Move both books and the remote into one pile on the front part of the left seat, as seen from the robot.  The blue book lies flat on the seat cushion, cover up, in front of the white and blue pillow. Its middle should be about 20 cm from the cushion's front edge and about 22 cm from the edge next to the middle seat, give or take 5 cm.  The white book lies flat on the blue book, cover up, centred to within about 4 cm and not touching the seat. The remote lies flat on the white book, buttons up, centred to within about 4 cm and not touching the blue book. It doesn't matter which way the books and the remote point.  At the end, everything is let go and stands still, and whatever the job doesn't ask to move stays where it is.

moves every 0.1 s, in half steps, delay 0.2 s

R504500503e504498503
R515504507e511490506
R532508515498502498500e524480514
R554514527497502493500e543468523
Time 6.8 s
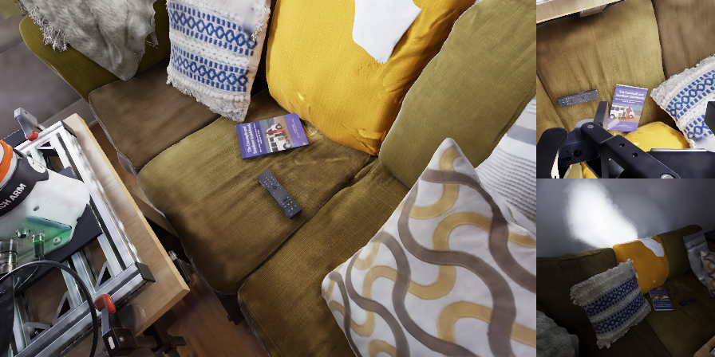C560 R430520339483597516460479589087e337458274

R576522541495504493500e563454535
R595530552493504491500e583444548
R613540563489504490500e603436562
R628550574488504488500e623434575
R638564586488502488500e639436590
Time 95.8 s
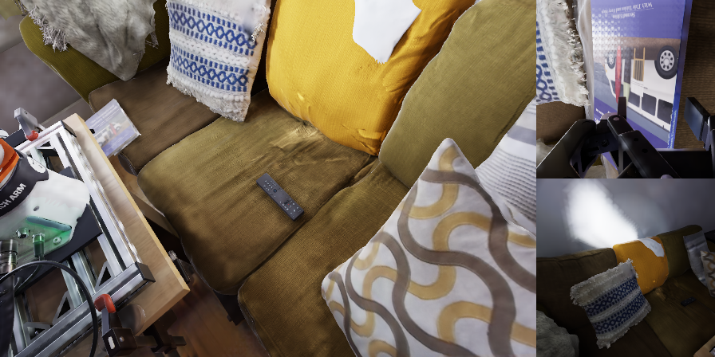C560 R307679410576542550465591476056e305552331

R508512511e507498519
R512512512
R512508512
R509506510
R501506504
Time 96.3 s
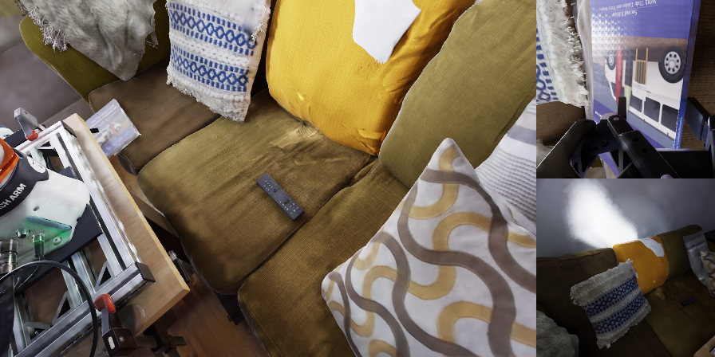C560 R310680413576542551466591477056e306552333

R498506500e502494511
R496506499
R498504500
hold
hold
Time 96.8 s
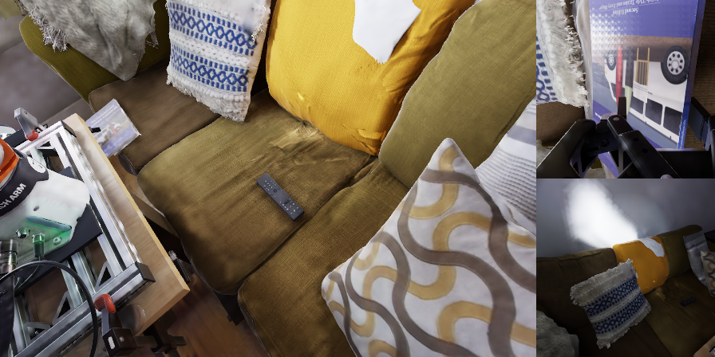C560 R310681413575542551465591476056e306551335

R493482495498500502474
R487466490500500500474
R486448488500500500462
R488434488500500498471
R495424493502498498472
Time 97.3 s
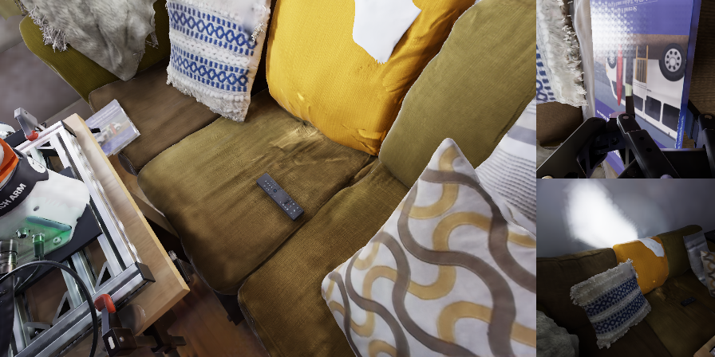C560 R309679413575544550463590475035e305547335

R501418496503498496482
R505418497500498498478e482412497
R505420497500498498481e487414496
R503418494500498500483
R503416492500498500486
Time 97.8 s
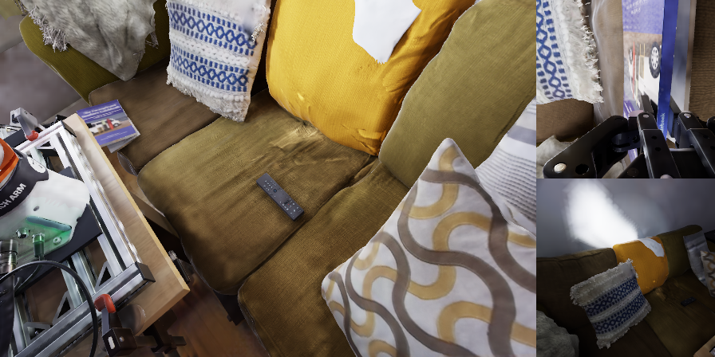C560 R309664413575543550465590476013e302534335

R501438492500498500487
R505452495500500498487
R505470497503500496487
R504480501
R504486503
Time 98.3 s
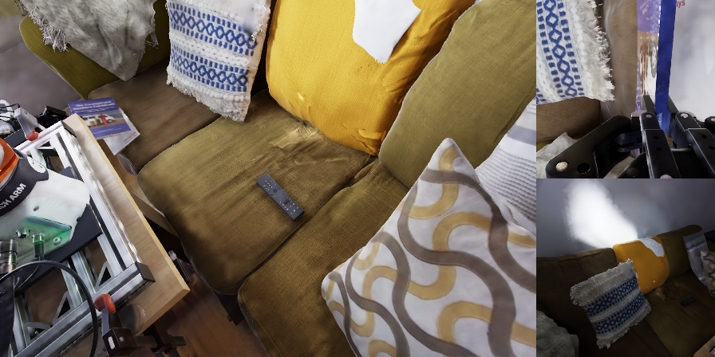C560 R308657412575545549463589475012e301525335

R501486504
R501486506
R499486508
R501486506
R501490504
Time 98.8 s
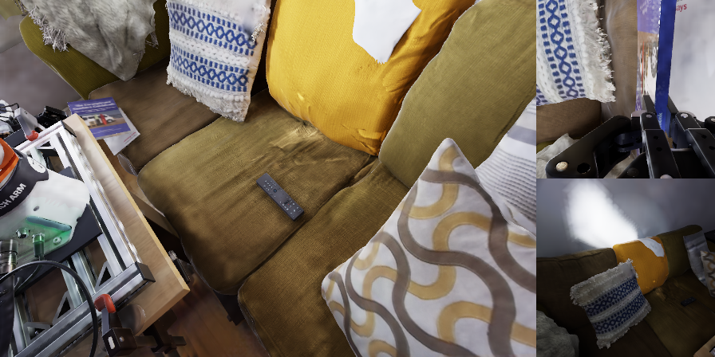C560 R309656412575544550464590475012e301524335

R502494500
R502496498
hold
hold
hold
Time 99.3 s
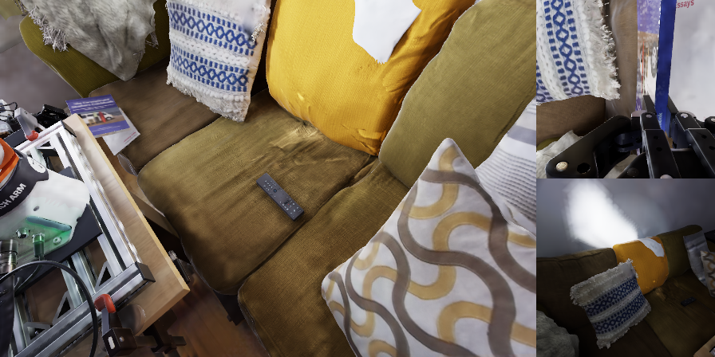C560 R309655412575543551465590476012e301524334

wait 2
R524504516
R547508534
R565510547
R576518557
R579526562497500506490
R575528561497500508490
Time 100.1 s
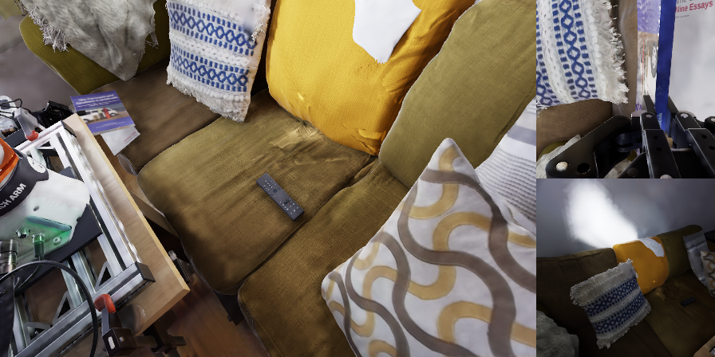C560 R316654417577540550467592478012e301524336

R575530561497500506490
R573532561497498506490
R569532558497498506490
R571538558497498506490
R571544558497498506490
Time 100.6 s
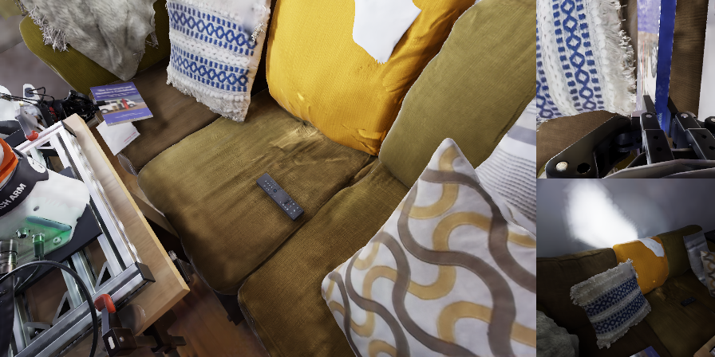C560 R331655428577541549466591478012e305524343

R555542548497496506490
R542548537497496504490
R529552531497494504490
R519560530497494504490
R517566531499494506490
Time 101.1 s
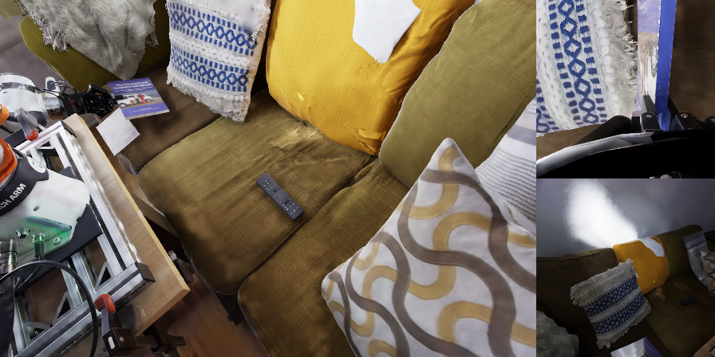C560 R343658434578541547465591478012e308527348

R511562530493494515515
R506558525486494526515
R497558520480496535522e542482554
R489562508475498542513
R483554493473500542509
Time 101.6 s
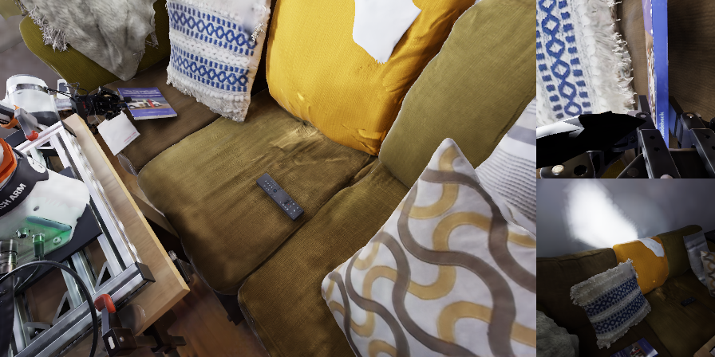C560 R345665437574548547459588474028e311530351

R477548482471500538500
R468530474477498529505
R461518469480496523500
R448492461488496512500
R438472455491496505500
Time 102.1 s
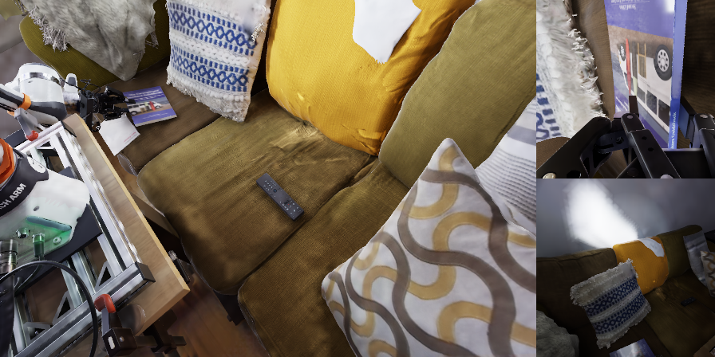C560 R342671437564565541444576467039e315525357

R433454452496496497500
R434442448499496492500
R455458456497498493500
R475480466
R496500477494502501500
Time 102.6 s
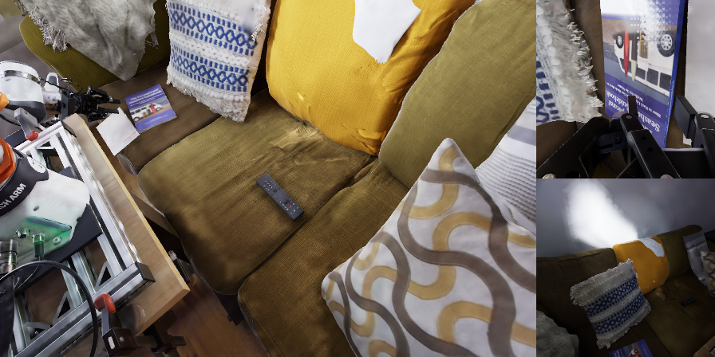C560 R330662431564564543446577466039e313518354

R506510487493502503500
R508514489493502503500
R505514493493502503500
R501514494495502505500
R497512495495500505500
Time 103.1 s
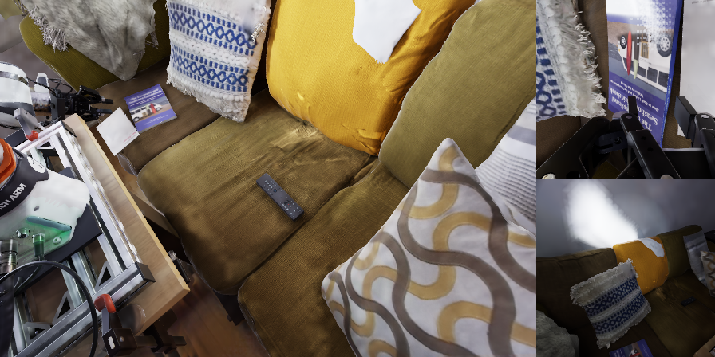C560 R330661429565563543447578466039e311516352

R494510497495500503500
R494508499
R494504501
R493502503
R495500503
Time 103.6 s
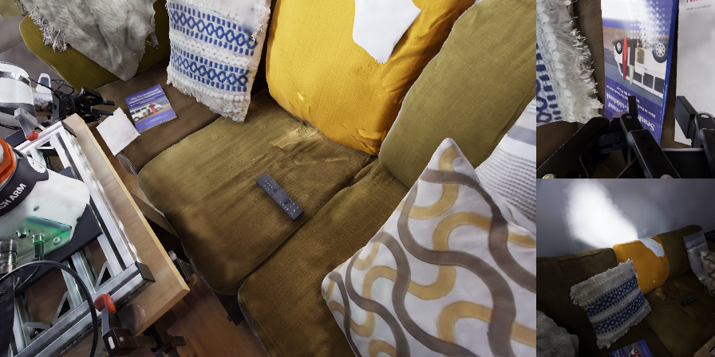C560 R330662428564565541445576465039e312516352

R497500504
hold
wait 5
R482504477505502495500
R463508453508504487500
R460506449511504484500
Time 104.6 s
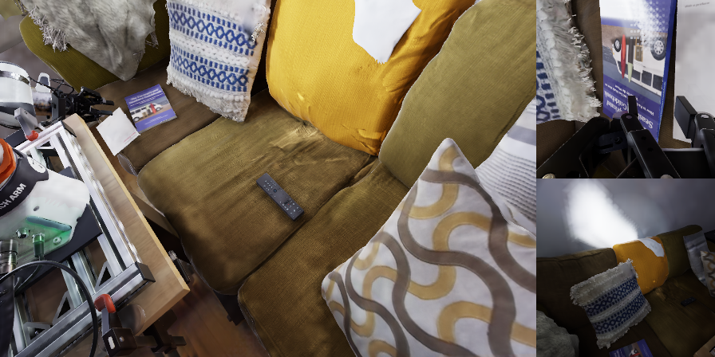C560 R329662428564565540445576465039e311516352

R451506441514504478500
R447508439518504477500
R458508448520504479500
R455520452520504479500
R455530456522504479500
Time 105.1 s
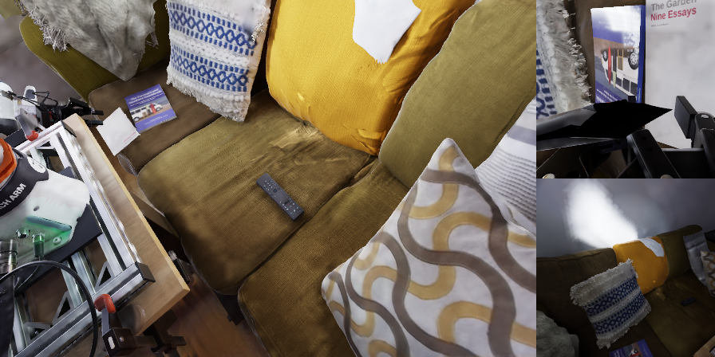C560 R319664415571558540452582468039e307521345

R466528472519502485500
R467538480518500487500
R471540489516500488500
R473540491516502488500
R480532497513502492500
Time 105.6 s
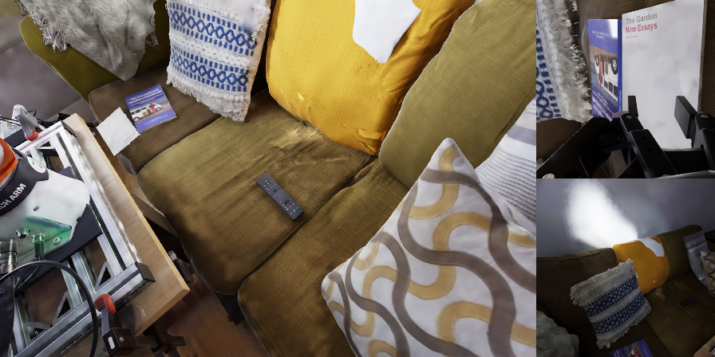C560 R312669408575551542457586472039e304530340

R482528499513500492500
R484524499513498492500
R486520498511498492500
R487518496511498492500
R487516496511498492500
